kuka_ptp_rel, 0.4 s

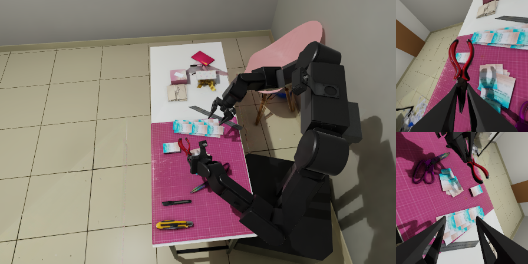R joints -19 27 29 -116 -24 46 64, 362 -69 161, 45 52 -72, 88 -14 45, 57. L joints 10 -25 -17 104 8 -35 -41, 437 125 113, 67 -48 -57, -74 -53 -42, 18. Camera 294 668 1223, 11 -52 -85, -98 -20 0

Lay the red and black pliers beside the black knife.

R: PTP_REL {A1 0.50, A2 -2.99, A3 2.30, A4 -1.67, A5 -4.68, A6 -6.48, A7 12.57}
R: GRIP(58.4)
L: PTP_REL {A1 -6.53, A2 12.75, A3 7.15, A4 -0.86, A5 -6.33, A6 20.29, A7 -8.04}
L: GRIP(0.0)
